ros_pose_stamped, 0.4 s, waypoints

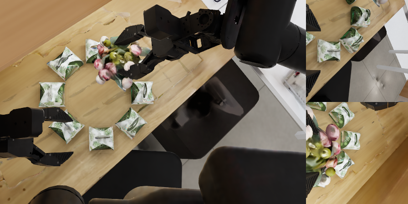R 352 134 193, -10 58 -81, 99 16 -1, 65. L 151 237 158, 9 -67 -74, -99 -13 0, 70. Camera 112 215 841, 20 -25 -95, 6 -96 27
right_pose: {position: {x: 0.3516, y: 0.1340, z: 0.1930}, orientation: {x: -0.617, y: -0.724, z: -0.197, w: 0.236}}
right_gripper: {position: 0.0651}
left_pose: {position: {x: 0.1514, y: 0.2368, z: 0.1578}, orientation: {x: 0.701, y: -0.616, z: 0.270, w: 0.237}}
left_gripper: {position: 0.0696}

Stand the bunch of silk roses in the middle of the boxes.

right_pose: {position: {x: 0.2976, y: 0.1624, z: 0.1908}, orientation: {x: -0.574, y: -0.761, z: -0.183, w: 0.240}}
right_gripper: {position: 0.0264}
left_pose: {position: {x: 0.1513, y: 0.2367, z: 0.1578}, orientation: {x: 0.701, y: -0.615, z: 0.270, w: 0.237}}
left_gripper: {position: 0.0699}
